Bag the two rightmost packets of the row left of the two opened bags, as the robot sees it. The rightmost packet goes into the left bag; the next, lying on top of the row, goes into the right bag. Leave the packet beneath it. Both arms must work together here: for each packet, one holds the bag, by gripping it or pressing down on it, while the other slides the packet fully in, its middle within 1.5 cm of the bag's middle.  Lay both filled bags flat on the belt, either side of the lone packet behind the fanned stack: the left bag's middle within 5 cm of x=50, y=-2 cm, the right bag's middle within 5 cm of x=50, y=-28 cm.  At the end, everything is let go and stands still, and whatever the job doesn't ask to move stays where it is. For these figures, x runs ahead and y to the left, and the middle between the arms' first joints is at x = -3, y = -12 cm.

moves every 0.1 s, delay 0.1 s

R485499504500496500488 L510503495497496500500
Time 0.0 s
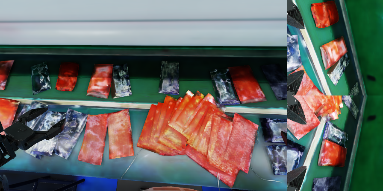C567 R625634276473558577594499535093e587577163 L403633290533558575590505456093e434580173

R471498508500491501488 L521507491493493501500
R474498507500492501490e514490494 L522505492494495500500e502487482
R475498507501493500478e518487493 L523504493495495500500e496484481
R467499506500490500482 L524508487492494501500
R461499509500488501486 L531507488492494500500
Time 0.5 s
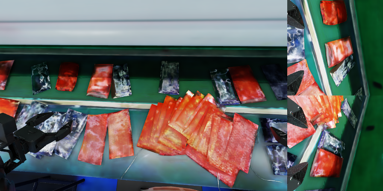C567 R613633279464558573589499545074e591574161 L410636286524566572594502467093e436577167

R475498507500493500494 L521504493495496499500e499490490
R476498507501493500481e513495501 L522504493495495499500e494489490
R469498509501491501482e516494503 L522508488492494502500
R462498509500489501486 L532507489492494500500
R475498506500493501495 L522504494495495499500
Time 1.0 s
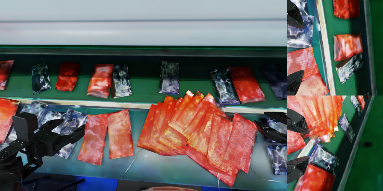C567 R598632283452557567581500559050e597572163 L421640281515575565598499478093e438573163

R475497507500493500481 L522503494495495499500e496496498
R469498509500491500482 L523505492494493501500e495498499
R462496511501488501486 L530506489492494501500
R476498507501492501495 L522504493495496499500
R476498507501493501481 L523502497496495499500
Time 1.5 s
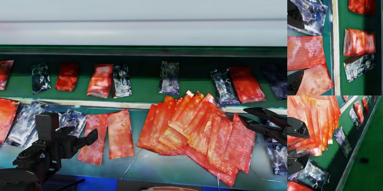C567 R583631286442556559571500570030e600574167 L432643276508582557599498490093e441574163

R469498509501491500482 L523506491493492501500e510510508
R463497511501489501486 L533505493493492499500e514512511
R475497507500493501495 L520503496496496499500
R478498507500494500486 L524503496495495499500
R473498508500492500487 L528507489492491500500
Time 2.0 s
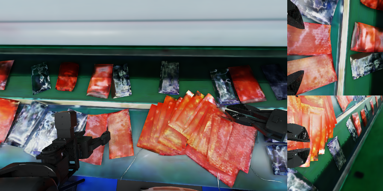C567 R570630290434555551561501579010e603576173 L441647271501588547600498502093e446579167

R473496508501492501493 L532505493494492499500
R486497504501496500500 L523511490493493501500
R497500501 L520514490494494501500
L522513493496496499500
L520511493497497499500
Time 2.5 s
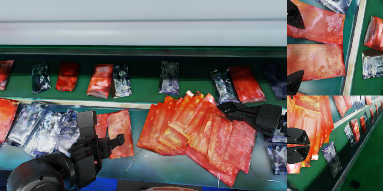C567 R563629292430554546555500584000e605578177 L454651266495593537599500514093e449582171

L515507495497498499500
L513507495
L509507498e485497498
L508507497e479496497
L504507495
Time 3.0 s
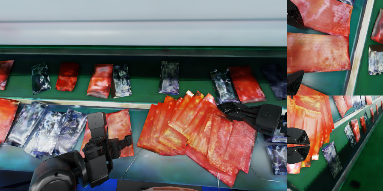C567 R563630292430555546555500584000e605578177 L461655265495594534598499518093e447582171

L504506496
L504505497e483497500
L504504497e478496501
L502505496
L503504497
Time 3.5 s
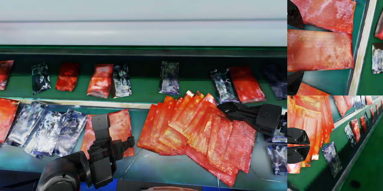C567 R563630292430555546555500584000e605578177 L463657264495594534598499517093e440581171

L501503498e488498502
Le488498502
L498501498
hold
hold
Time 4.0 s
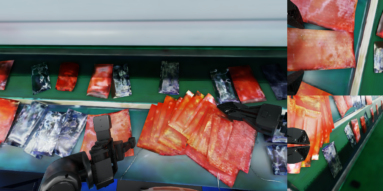C567 R563630292430555546555500584000e605578177 L463658263495594534599499517093e437580172

hold
hold
L500506501
L501511502500500501500
L501511501
L502508502e481499508
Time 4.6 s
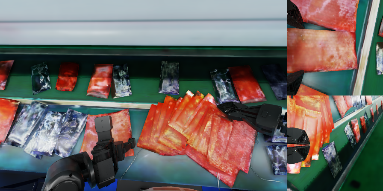C567 R563630292430555546555500584000e605578177 L463660263494594533599500517093e436580172

L500507502e478499509
L499505501
L501503501
L501503502
L500503502501500500460e491499505
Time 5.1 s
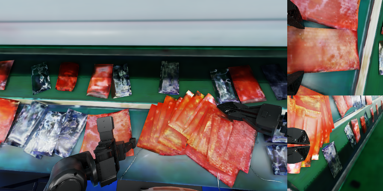C567 R563630292430555546555500584000e605578177 L463663263494594533599500517093e431580174

L500501502501500500460e491499504
L500501500500500500460
L500501500499500500460
L500501500499500500460
L500501501500500500460
